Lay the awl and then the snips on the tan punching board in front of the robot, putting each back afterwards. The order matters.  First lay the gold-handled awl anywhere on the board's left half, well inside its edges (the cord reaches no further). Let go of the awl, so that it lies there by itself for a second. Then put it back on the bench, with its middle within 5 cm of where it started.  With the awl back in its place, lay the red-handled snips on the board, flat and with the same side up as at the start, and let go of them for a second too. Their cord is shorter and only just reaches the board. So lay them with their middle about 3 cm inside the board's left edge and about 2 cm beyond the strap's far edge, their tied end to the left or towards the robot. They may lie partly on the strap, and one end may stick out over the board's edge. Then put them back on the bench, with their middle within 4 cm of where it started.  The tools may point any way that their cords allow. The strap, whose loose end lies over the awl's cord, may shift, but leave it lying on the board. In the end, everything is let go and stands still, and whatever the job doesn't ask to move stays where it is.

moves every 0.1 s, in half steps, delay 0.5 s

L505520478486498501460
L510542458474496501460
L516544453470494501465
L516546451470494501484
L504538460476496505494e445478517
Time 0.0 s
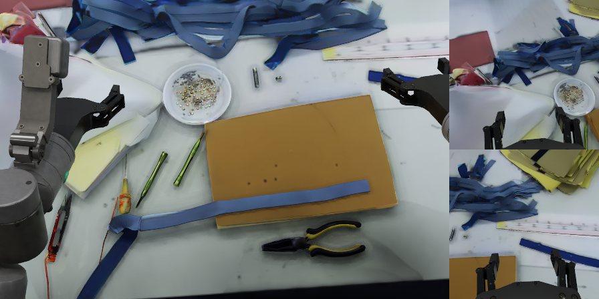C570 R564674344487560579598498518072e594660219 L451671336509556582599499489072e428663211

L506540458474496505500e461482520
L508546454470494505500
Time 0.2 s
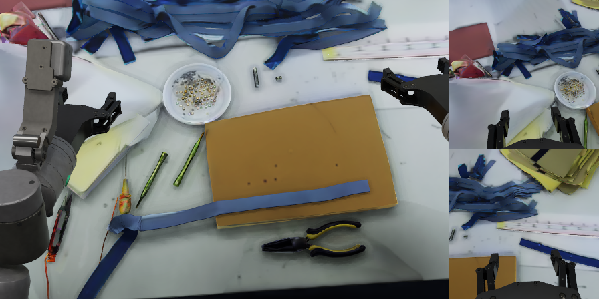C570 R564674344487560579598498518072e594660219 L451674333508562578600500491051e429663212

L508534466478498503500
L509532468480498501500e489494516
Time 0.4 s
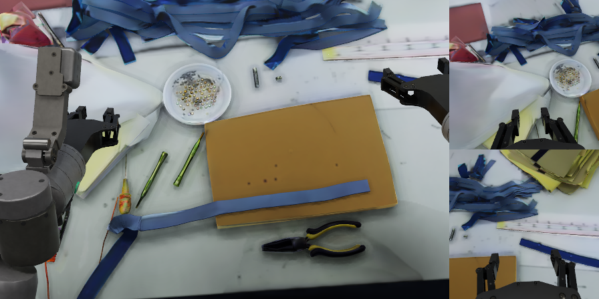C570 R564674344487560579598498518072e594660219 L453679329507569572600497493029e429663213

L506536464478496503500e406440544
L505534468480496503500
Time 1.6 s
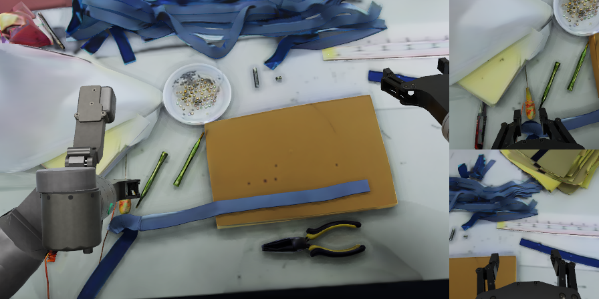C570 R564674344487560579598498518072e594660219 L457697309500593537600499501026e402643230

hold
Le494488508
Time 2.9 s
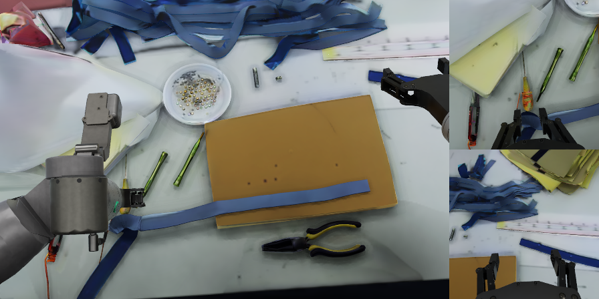C570 R564674344487560579598498518072e594660219 L458702305500597522600499504026e399635239

L500516496
L500506498498500500482e495480514
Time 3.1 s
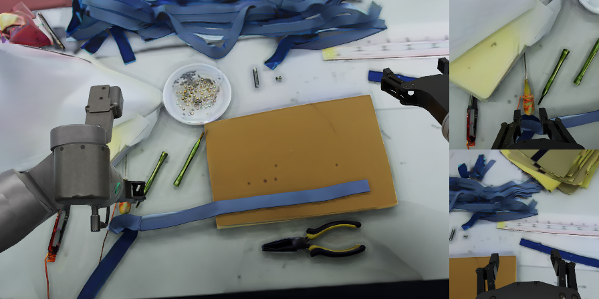C570 R564674344487560579598498518072e594660219 L458706306501599512600499505026e400632246

L500504498498500500482e495474518
L494502502500500502489
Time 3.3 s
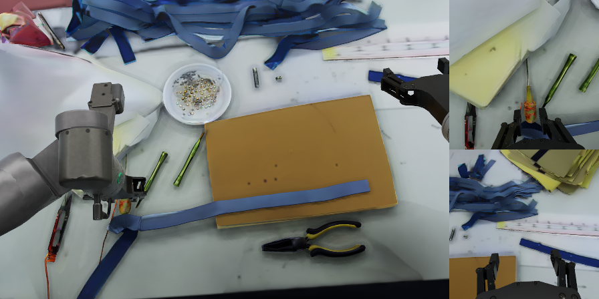C570 R564674344487560579598498518072e594660219 L458709308500600509600500506026e401631250

L494502502502500502491
L494502500496498502491
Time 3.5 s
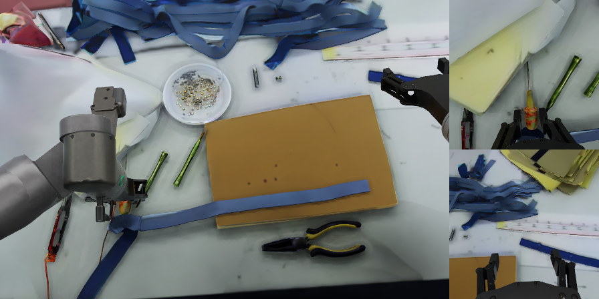C570 R564674344487560579598498518072e594660219 L458712307500600509600500506026e401631250

L496502496492498502491
L496502494492500500490e501478520
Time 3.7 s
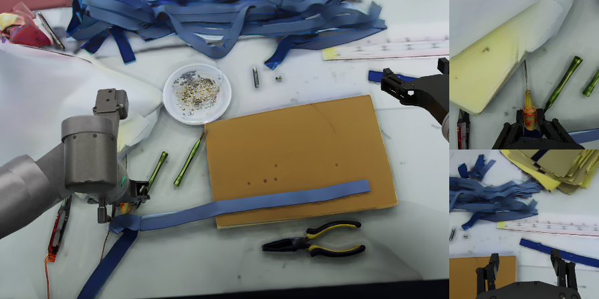C570 R564674344487560579598498518072e594660219 L459713307500600508600499506019e401630251

L498502492492500500490e497474520
L494500490494500502490
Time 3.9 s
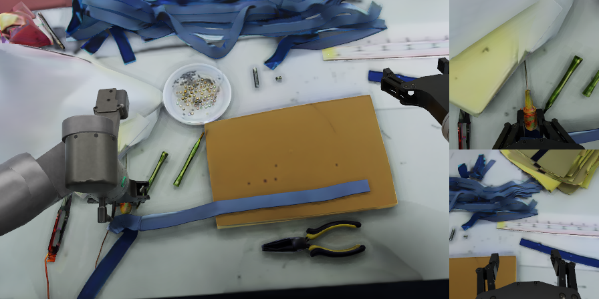C570 R564674344487560579598498518072e594660219 L458713307500600508600499505018e401628252

L496500490496500502490
L498490490498506500490
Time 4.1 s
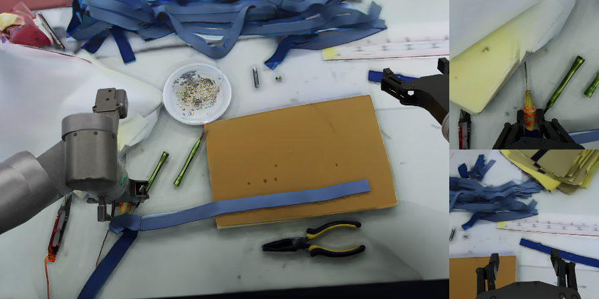C570 R564674344487560579598498518072e594660219 L458713307500600507600500506018e401628252

L498478490498510500490
L498458496500518500490e488462509
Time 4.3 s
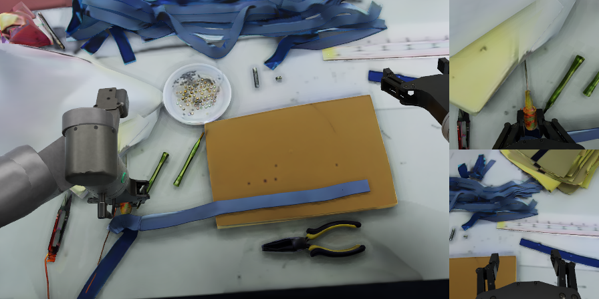C570 R564674344487560579598498518072e594660219 L459713306501600504600499506018e401627254

L500442500502524500490e485450513
L498460504502516502490
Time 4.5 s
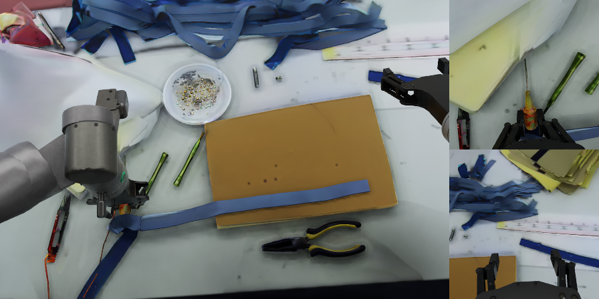C570 R564674344487560579598498518072e594660219 L458713305500600501600500506018e401625255

L498486504
hold
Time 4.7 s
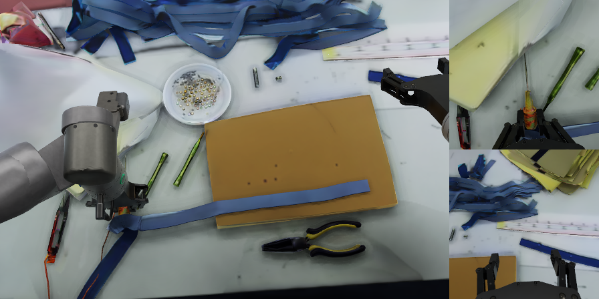C570 R564674344487560579598498518072e594660219 L458712304500600500600500504018e401624255

hold
hold
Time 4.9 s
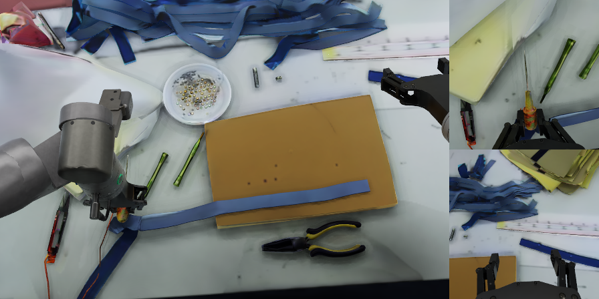C570 R564674344487560579598498518072e594660219 L458707303501600499600499497018e400621256

hold
hold
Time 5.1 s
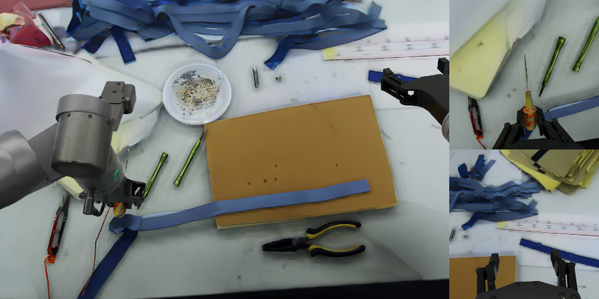C570 R564674344487560579598498518072e594660219 L458704304500600500600500492018e399618257

L526496507500510500490
L553490515500522500490
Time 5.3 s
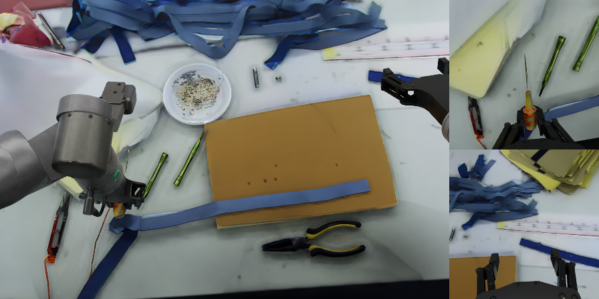C570 R564674344487560579598498518072e594660219 L458704304500600500600500492018e399618257

L571488519500528498490
L571490521502530500490e545478558
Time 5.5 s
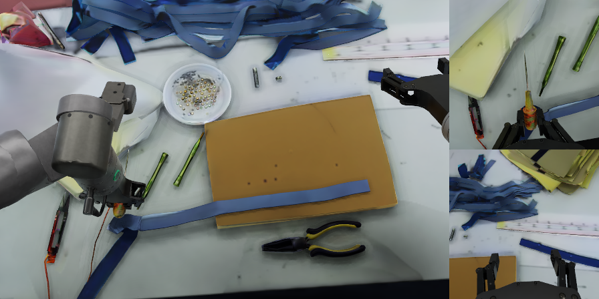C570 R564674344487560579598498518072e594660219 L458704304500600500600500492018e399618257

L555492517502524500490e538468552
L549490518502522502490
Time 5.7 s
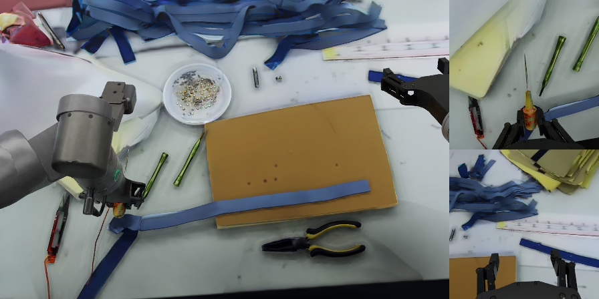C570 R564674344487560579598498518072e594660219 L459704304500600500600500491018e400618258

L557494521500524502490
L557496515500520500490
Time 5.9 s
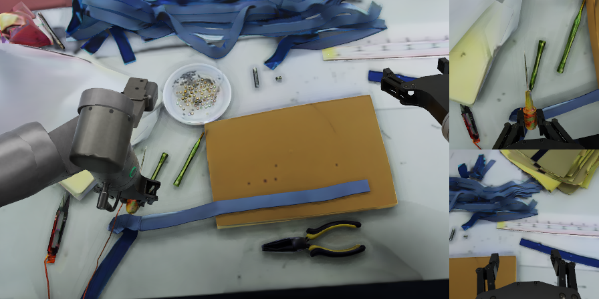C570 R564674344487560579598498518072e594660219 L465703305500600500598500482018e403619262

L557498517500516500490e548472542
L563502519500516500490e558464547
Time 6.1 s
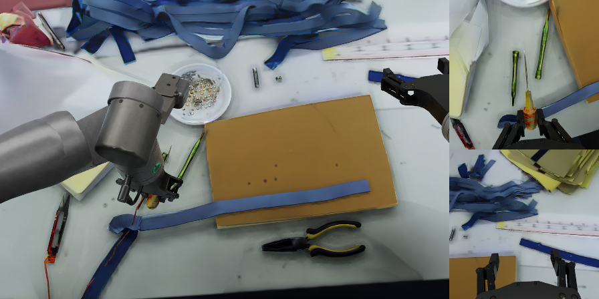C570 R564674344487560579598498518072e594660219 L472702307501600500596499472018e408617267

L565498525502516502490
L565506521502518502490
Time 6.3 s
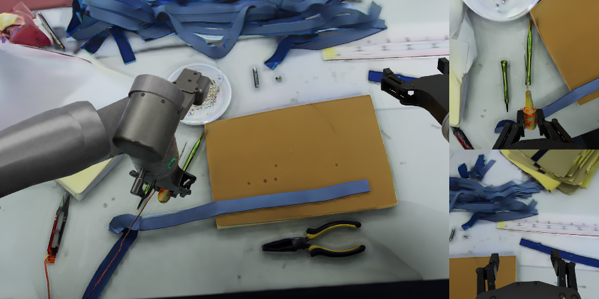C570 R564674344487560579598498518072e594660219 L477701309500600500593500464018e412616272

L565510519500518500490
L557512515500516500490e561490523
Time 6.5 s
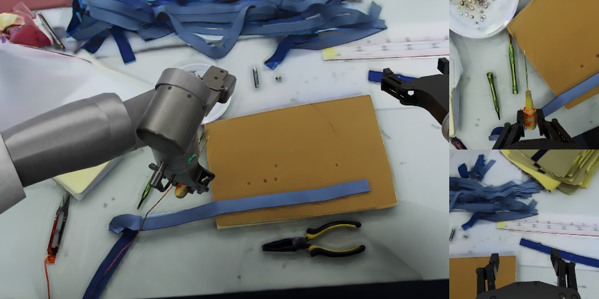C570 R564674344487560579598498518072e594660219 L484701310500600500591500458018e417615276

L532508507500508498490e535480516
L510518506
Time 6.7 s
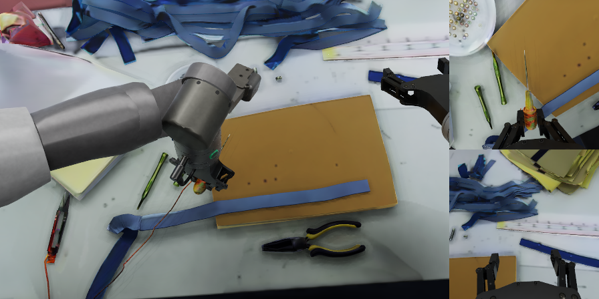C570 R564674344487560579598498518072e594660219 L490701312500600500588500452018e423612280

L506530508
L510528500
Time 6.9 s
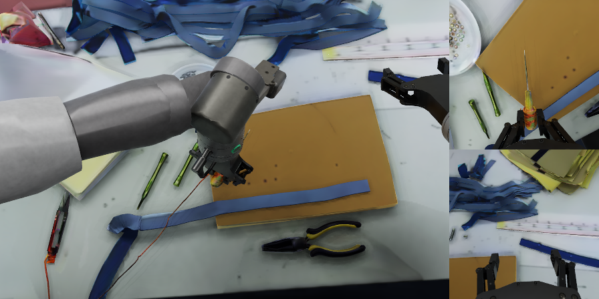C570 R564674344487560579598498518072e594660219 L496701314500600501585501448018e428612283

L506518498
L502512498
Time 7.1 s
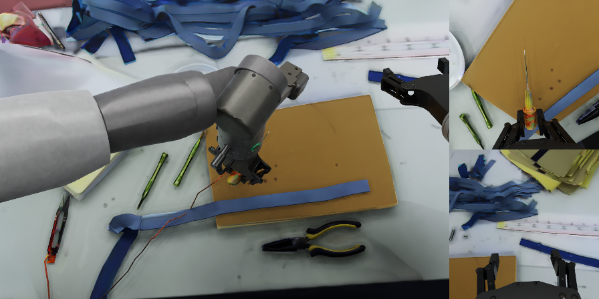C570 R564674344487560579598498518072e594660219 L503703315501600500582499442018e435612285

L500506498500502500519
L500502498500500500519
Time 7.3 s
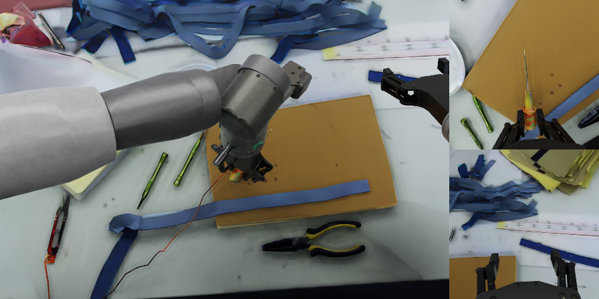C570 R564674344487560579598498518072e594660219 L503704316500600501581500442018e436611286

L500496498500500500514
L500490500
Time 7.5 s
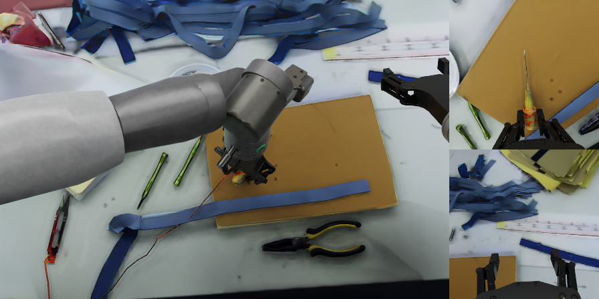C570 R564674344487560579598498518072e594660219 L504707316500600500581500442018e438613286

L500478500
L500468502
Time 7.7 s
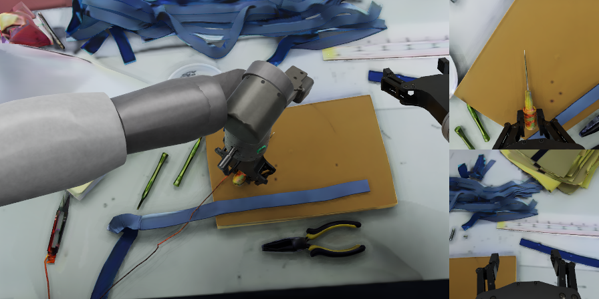C570 R564674344487560579598498518072e594660219 L504708316500600500581500442019e438613286

L500478502e500476506
L500490502e502484504
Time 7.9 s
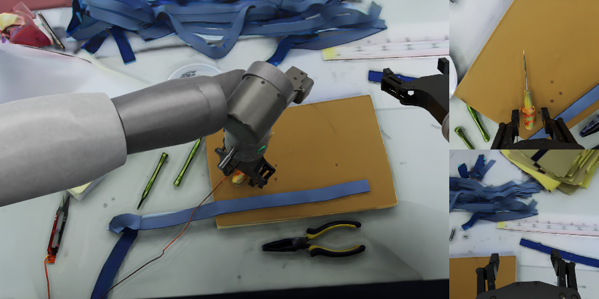C570 R564674344487560579598498518072e594660219 L504708316500600500581500442033e438613286

hold
hold
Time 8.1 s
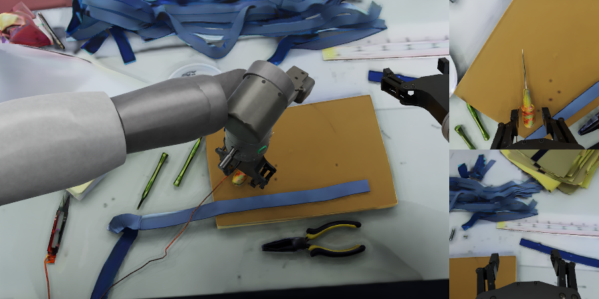C570 R564674344487560579598498518072e594660219 L504706316500600500581500442035e438612286

hold
hold
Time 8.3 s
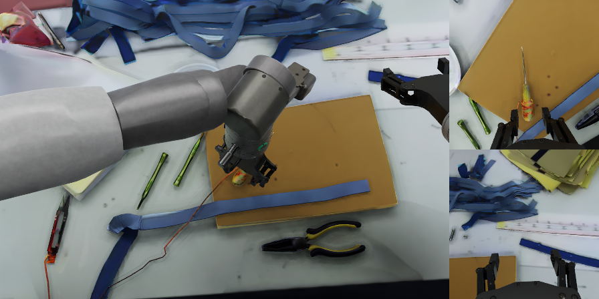C570 R564674344487560579598498518072e594660219 L504704316500600500581500442035e438611286

hold
hold
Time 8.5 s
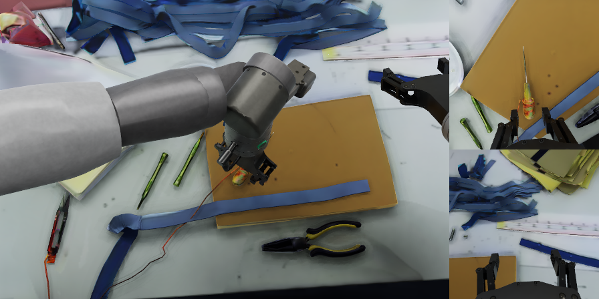C570 R564674344487560579598498518072e594660219 L504703316500600500581500441035e438609286

hold
hold
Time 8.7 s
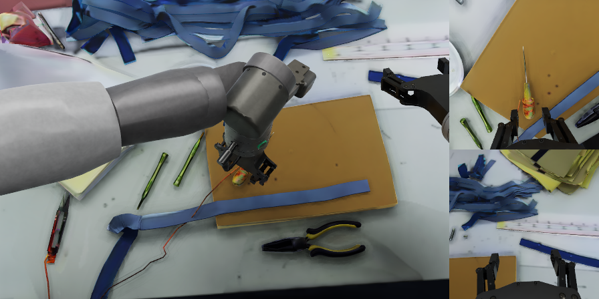C570 R564674344487560579598498518072e594660219 L504703316500600500581500441035e438609286

hold
hold
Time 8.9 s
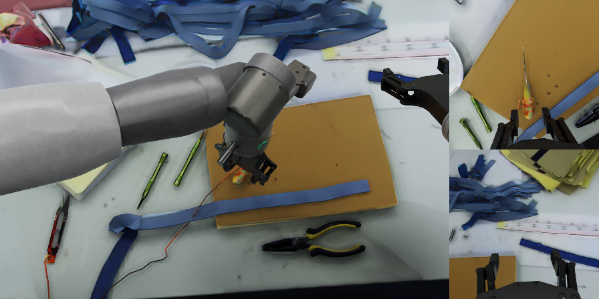C570 R564674344487560579598498518072e594660219 L504703316500600500581500441035e438609286

hold
hold
